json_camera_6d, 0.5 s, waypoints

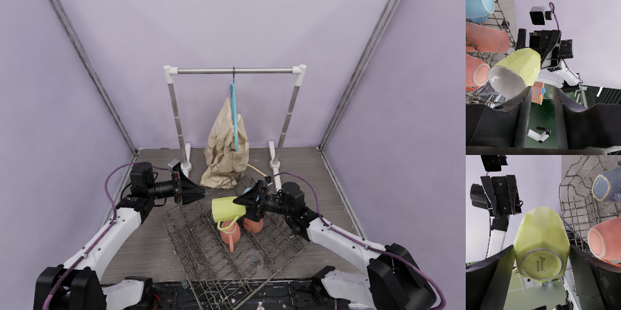R 22 184 687, -92 -11 36, 18 71 68, 75. L -111 129 658, 95 -11 31, 14 -70 -70, 32. Camera 851, 0 -68 -73
{"right": {"position": [0.022, 0.184, 0.687], "rotation": [0.336, -0.693, 0.637, 0.179, 0.711, 0.680], "gripper": 0.075}, "left": {"position": [-0.111, 0.129, 0.658], "rotation": [-0.293, -0.709, 0.641, 0.143, -0.696, -0.704], "gripper": 0.032}}

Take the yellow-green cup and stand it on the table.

{"right": {"position": [0.013, 0.155, 0.669], "rotation": [0.382, -0.667, 0.639, 0.003, 0.693, 0.721], "gripper": 0.035}, "left": {"position": [-0.105, 0.126, 0.647], "rotation": [-0.214, -0.706, 0.675, 0.055, -0.699, -0.713], "gripper": 0.032}}
